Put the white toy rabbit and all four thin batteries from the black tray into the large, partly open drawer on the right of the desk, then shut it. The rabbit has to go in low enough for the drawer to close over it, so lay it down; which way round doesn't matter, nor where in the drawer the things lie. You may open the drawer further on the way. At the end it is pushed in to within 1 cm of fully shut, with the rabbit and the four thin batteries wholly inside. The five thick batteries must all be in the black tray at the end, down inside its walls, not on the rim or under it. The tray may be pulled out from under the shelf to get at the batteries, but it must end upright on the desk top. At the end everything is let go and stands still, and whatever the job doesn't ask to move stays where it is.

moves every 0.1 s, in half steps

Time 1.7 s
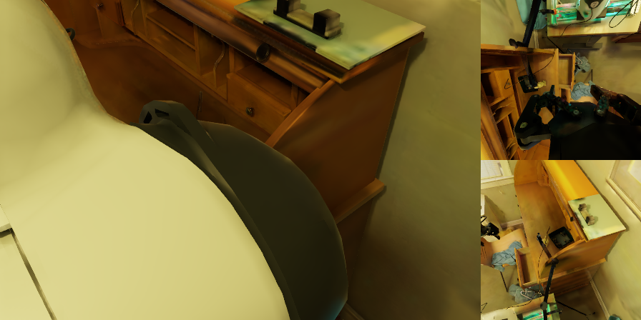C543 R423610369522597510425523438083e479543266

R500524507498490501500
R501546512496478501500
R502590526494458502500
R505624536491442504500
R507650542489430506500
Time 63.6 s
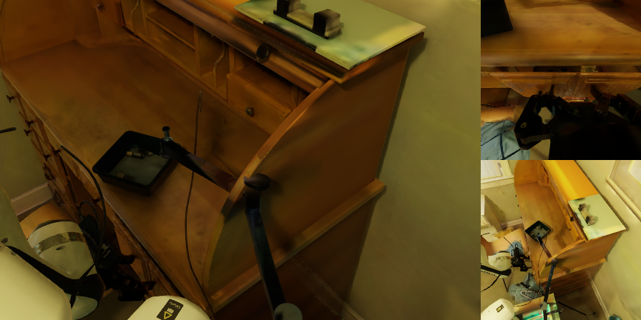C543 R440733402559565549563500423083e405585324

R548502524
R538504517
R528504511
R522504506
R518504501
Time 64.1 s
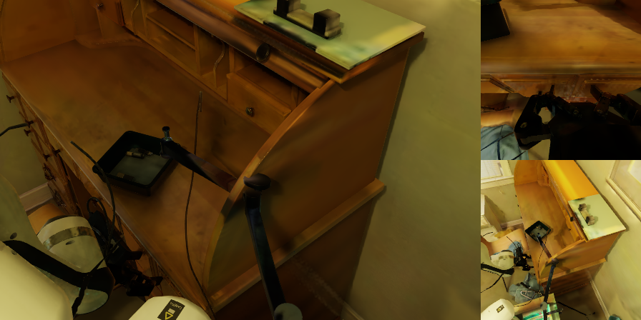C543 R443733404559564549564500423083e405586326

R518504501
R518504501
R516502501
R513502500
R508500501
R506500501
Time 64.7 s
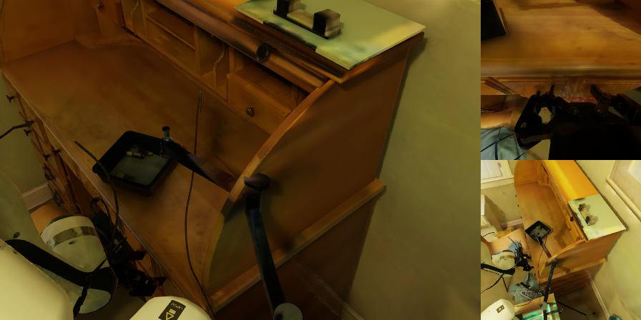C543 R444733404560564548563500422083e406586326

R506500501
R506500501
R506500501
R506500501
R506500501
R506500501
R506500501
R506500501
R506500501
R489488488
R475476476
R447454453
R417432430
R406424418
R409424413
R439442429
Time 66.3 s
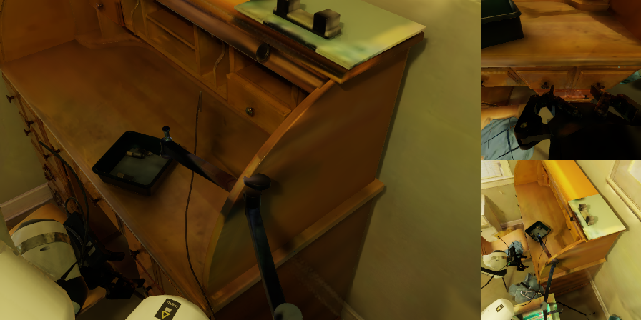C543 R433726398559563550563501423083e407579321

R468460444
R487474460
R493482468
R493486470
R489486473
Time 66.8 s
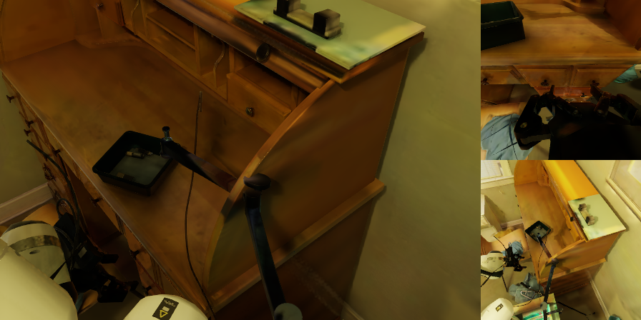C543 R432723395560563549563500422083e408576318

R488486474
R488488481
R492490489
R496496495
hold
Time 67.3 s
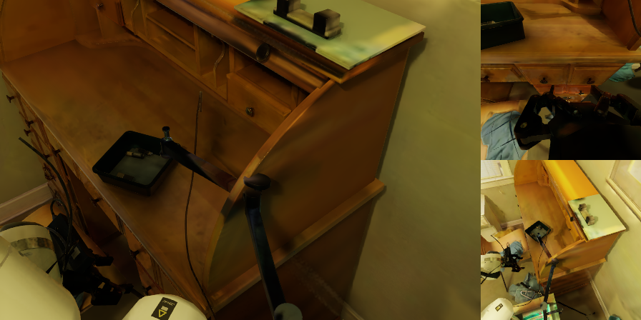C543 R430721392560564548563499422083e409573317

R502504503
R502504503
R501504504
R501504504
R501504504
R501504504
R501504504
R501504504
R501504504
R499502506
R499502506
R496502505
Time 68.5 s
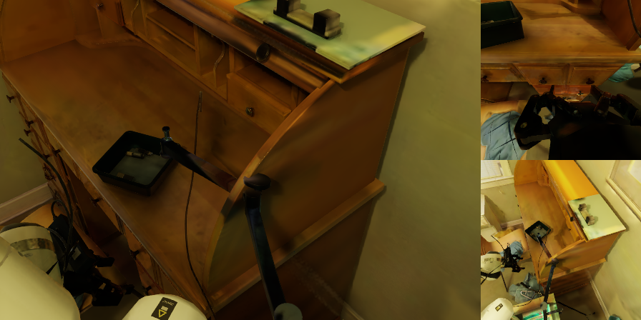C543 R430722392560564548563499422083e409573317

R498500504
hold
hold
hold
hold
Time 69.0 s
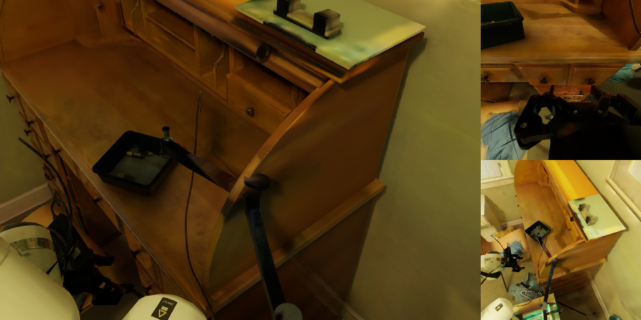C543 R430722393560564548563499422083e409573317

hold
hold
hold
hold
hold
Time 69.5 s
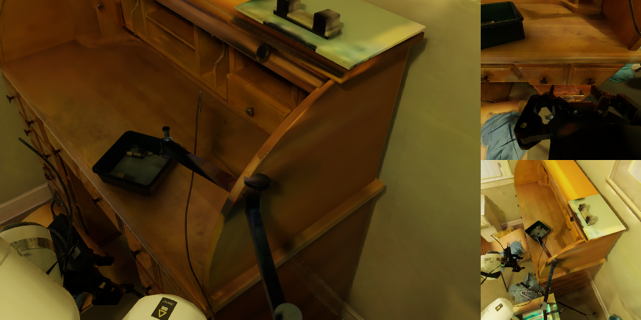C543 R430722393560564548563499422083e409573317

done
